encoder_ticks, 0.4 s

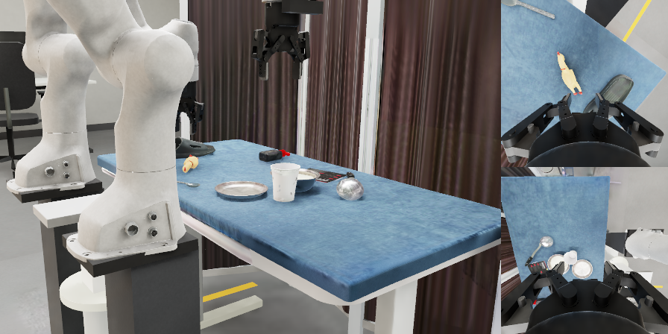R joints 0 -40 0 -154 -1 113 46, 328 -251 311, -1 -1 -100, -100 1 1, 85. L joints 12 -8 -7 -160 11 155 103, 385 290 119, 4 10 -99, -44 89 8, 52. Camera -395 -1111 377, 58 78 -24, 80 -60 1
2052,1589,2045,298,2042,3330,2571,85,2183,1960,1966,224,2174,3809,3225,52

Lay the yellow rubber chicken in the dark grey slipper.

2052,1589,2045,298,2042,3330,2571,85,2151,1974,1944,239,2036,3785,3057,61
